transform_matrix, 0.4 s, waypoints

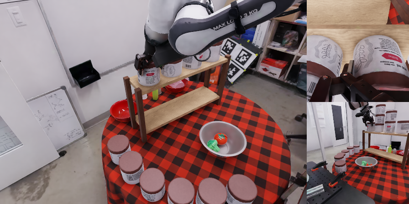R 783 78 359, 37 -9 -92, 23 97 0, 86. Camera 294 493 720, 59 -50 -63, -68 -73 -5
matrix: -0.898 0.233 0.373 0.783 0.213 0.973 -0.094 0.078 -0.385 -0.005 -0.923 0.359; gripper: 0.086

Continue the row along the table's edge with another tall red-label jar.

matrix: -0.914 0.137 0.382 0.733 0.127 0.991 -0.052 0.090 -0.385 0.001 -0.923 0.383; gripper: 0.045
